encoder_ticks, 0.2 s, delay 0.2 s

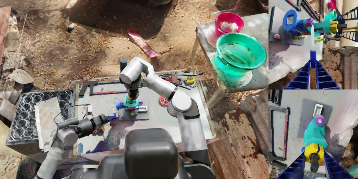R joints -108 -22 70 -49 -99 92 38, 441 25 249, -1 0 -100, -97 -26 1, 38. L joints 5 55 7 -133 93 54 47, 327 130 230, 44 -76 -48, 11 -48 87, 13. Camera 18 17 1204, 44 -1 -90, -6 -100 -2
819,1794,2850,1486,926,3099,2481,38,2106,2668,2126,540,3103,2665,2580,13

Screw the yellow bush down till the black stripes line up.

822,1748,2871,1375,930,3062,3049,26,2106,2668,2126,540,3103,2665,2580,0
